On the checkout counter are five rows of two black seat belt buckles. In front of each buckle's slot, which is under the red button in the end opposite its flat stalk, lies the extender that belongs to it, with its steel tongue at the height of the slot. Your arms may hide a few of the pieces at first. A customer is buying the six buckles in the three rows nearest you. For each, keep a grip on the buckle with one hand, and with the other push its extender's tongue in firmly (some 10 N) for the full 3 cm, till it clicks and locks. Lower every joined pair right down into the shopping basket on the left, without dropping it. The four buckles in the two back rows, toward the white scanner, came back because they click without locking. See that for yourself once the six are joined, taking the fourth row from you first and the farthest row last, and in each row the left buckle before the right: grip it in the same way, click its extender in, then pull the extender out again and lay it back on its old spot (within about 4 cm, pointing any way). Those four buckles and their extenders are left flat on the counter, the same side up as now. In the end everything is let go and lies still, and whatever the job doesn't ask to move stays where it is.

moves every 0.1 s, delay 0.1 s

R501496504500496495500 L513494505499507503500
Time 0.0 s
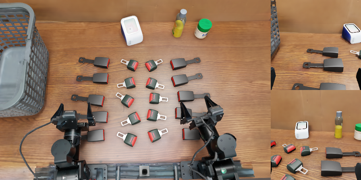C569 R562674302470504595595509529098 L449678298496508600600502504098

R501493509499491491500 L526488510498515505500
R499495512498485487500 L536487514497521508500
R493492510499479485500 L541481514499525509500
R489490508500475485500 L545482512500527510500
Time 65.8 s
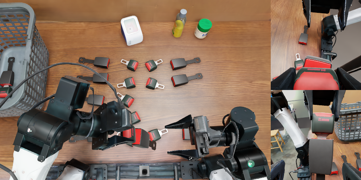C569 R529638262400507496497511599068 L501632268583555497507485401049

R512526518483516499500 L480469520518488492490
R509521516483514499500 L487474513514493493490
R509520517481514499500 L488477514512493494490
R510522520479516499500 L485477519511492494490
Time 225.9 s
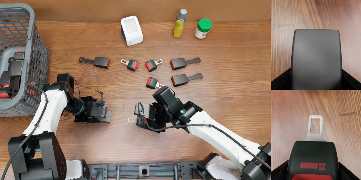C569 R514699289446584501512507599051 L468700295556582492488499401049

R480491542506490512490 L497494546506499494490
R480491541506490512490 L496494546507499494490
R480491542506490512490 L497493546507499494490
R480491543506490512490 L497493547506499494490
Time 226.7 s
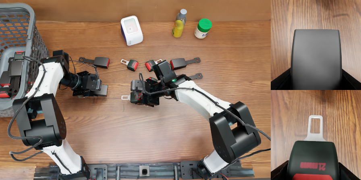C569 R507702315434575499499501600051 L464701324562578500490508401049

R483497539504491511490 L497495543505498493490
R484500539504491511490 L497496543505499493490
R484501537503492511490 L497497542505499493490
R485508533503492510490 L498506537505499493490
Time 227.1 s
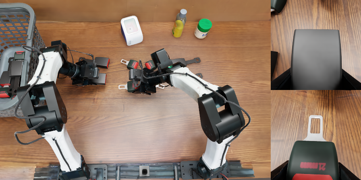C569 R504705329429570498493497600051 L461703339565576504492512401049

R485514528503493509490 L499513530504499493490
R488510518502494508490 L501510520502499494490
R491510509500496506490 L504510509499499495490
R492507504499497504490 L506506503498499495490
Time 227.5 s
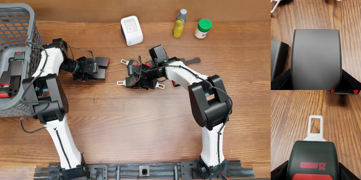C569 R502712335426567494489497599051 L460711346568573504493511401049

R492507503498498504490 L507506500498499495490
R493504503499498504490 L506502501499499495490
R493503503499498504490 L507503500498499496490
R492502502499498504490 L507503499498499496490
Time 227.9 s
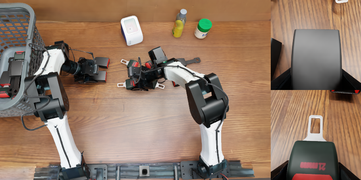C569 R502716335427568492488499599051 L460714345569572501494508401049

R492503502499498503490 L507504498497499496490
R492503502499498503490 L507504497497499496490
R492502502499498503490 L508504497497499496490
R492504501498499503490 L508504496497499495490
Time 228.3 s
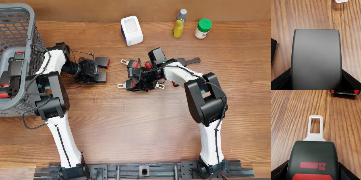C569 R502718335427568491488501599051 L460717344569572500494506400049

R493506500498499502490 L508504495496499495490
R493507500498499502490 L508503496497499496490
R494507501498499502490 L507501496497499496490
R495507501498499502490 L507501496497499497490
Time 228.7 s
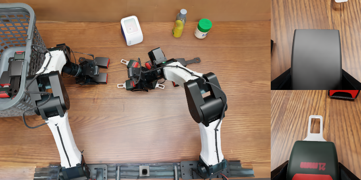C569 R501718335427567491488501599051 L461718344571571499494504400049

R495507501 L507501496497500497490
R495507500 L506501496497500497490
R495507500 L506501497498500498490
R497507500 L505501497
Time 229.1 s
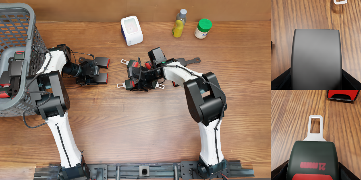C569 R501718335426566490488501599051 L461718344572570498494504400049

R498507499 L504501498
R499507499 L502501497
R500507499 L502501498
R500507499 L501501498
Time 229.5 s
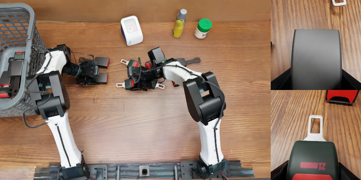C569 R500718335425565489487501599051 L461718344572569498495503400049

R500507499
R500507498
R501507498
R500507498
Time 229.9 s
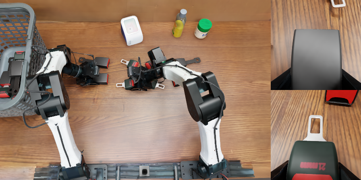C569 R500718336425565489487501599051 L462719343573569498495502400049

R500492500502500499490 L497500497499500503490
R499478502505501500490 L495499495499501505490
R498476502505500500518 L495496495500501506520
R499474502506500501518 L495494496501501506520
R497456505510500503514 L494477501506501507515
R496439507513500505500 L492461507511501508500
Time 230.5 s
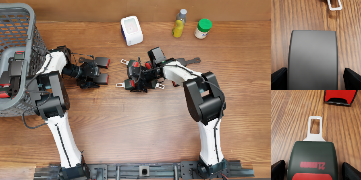C569 R500717336425565490487500599067 L462718342573568498496501400067

R499430505512502505500 L495448510513501509500
R502432501509504505500 L499445510513502509500
R512452498500510502500 L509459504508502508500
R521471495491515500500 L516472502504503508500
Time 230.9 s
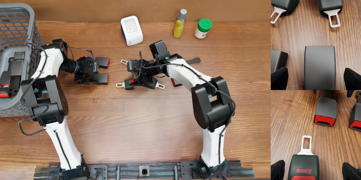C569 R500702338422563498489490599068 L463705344571570504495511401067

R525482495487519499500 L522484497501503507500
R529484501486522500500 L525491493500503507500
R529481503486524501500 L527492494501503507500
R527479504487524502500 L528491496501503507500
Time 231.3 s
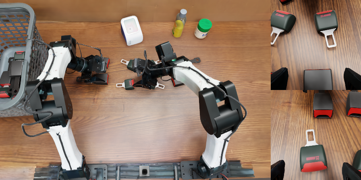C569 R506701337424564502506504600068 L473701342571570501490511401067

R526480502486524502500 L528490498502503507500
R527481502486523502500 L528491498503503508500
R527482502486523502500 L529488501504503507500
R527482503486523502500 L530486504505503507500
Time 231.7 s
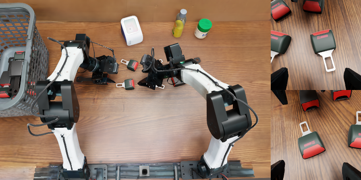C569 R514700337425565509528520594068 L485699340570571496484510402067

R527483502486523502500 L530487507506503507500
R527484501486523501500 L531488511507502507500
R527485499486523501500 L531493512505502507500
R527485498486523501500 L530501509503502507500
